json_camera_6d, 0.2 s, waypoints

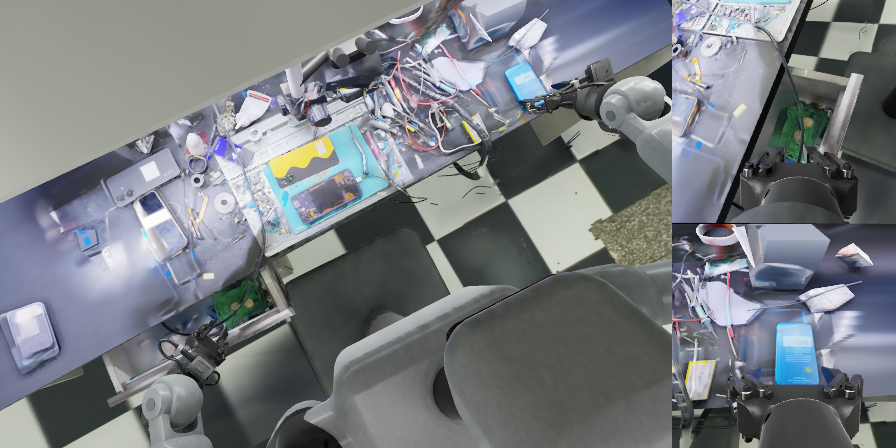R 486 -314 1147, -20 -31 93, 90 -43 5, 89. L -275 240 1125, 8 -32 94, 74 65 16, 28. Camera 1144, 0 -13 -99
{"right": {"position": [0.486, -0.314, 1.147], "rotation": [-0.386, -0.848, -0.365, 0.901, -0.431, 0.050], "gripper": 0.089}, "left": {"position": [-0.275, 0.240, 1.125], "rotation": [0.670, -0.684, -0.289, 0.738, 0.655, 0.163], "gripper": 0.028}}

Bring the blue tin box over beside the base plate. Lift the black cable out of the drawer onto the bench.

{"right": {"position": [0.490, -0.319, 1.161], "rotation": [-0.388, -0.849, -0.360, 0.900, -0.433, 0.051], "gripper": 0.089}, "left": {"position": [-0.274, 0.236, 1.148], "rotation": [0.694, -0.679, -0.241, 0.702, 0.712, 0.017], "gripper": 0.028}}
